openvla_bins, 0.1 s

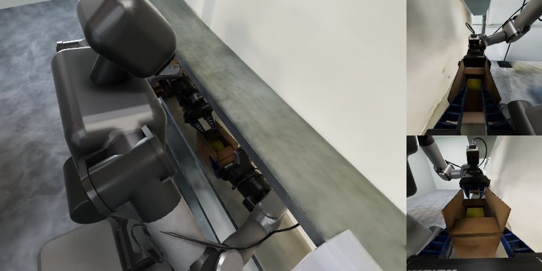R 64 63 916, -52 -55 65, 85 -40 34, 82. L 25 -12 926, 51 78 -36, -85 40 -34, 30. Camera 825, 0 -64 -77

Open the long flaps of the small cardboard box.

128 128 128 128 128 128 173 131 132 126 126 128 128 143
